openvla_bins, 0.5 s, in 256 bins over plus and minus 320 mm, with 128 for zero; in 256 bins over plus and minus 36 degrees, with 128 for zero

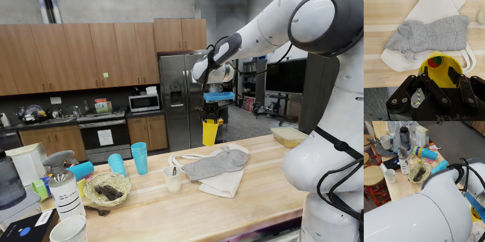R 150 21 830, 5 96 26, -98 9 -17, 52. Camera 470, -8 -96 -27

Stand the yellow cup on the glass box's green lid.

182 119 145 129 147 133 201
